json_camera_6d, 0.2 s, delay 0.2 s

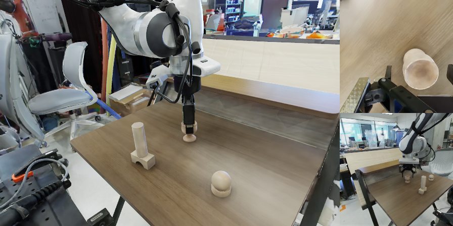R 58 38 607, 7 89 44, 4 -45 89, 80. Camera 355, -7 -89 -44
{"arm": {"position": [0.058, 0.038, 0.607], "rotation": [-0.996, 0.046, 0.070, 0.042, -0.446, 0.894], "gripper": 0.080}}

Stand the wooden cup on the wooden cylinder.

{"arm": {"position": [0.058, 0.038, 0.606], "rotation": [-0.997, 0.046, 0.069, 0.041, -0.444, 0.895], "gripper": 0.035}}
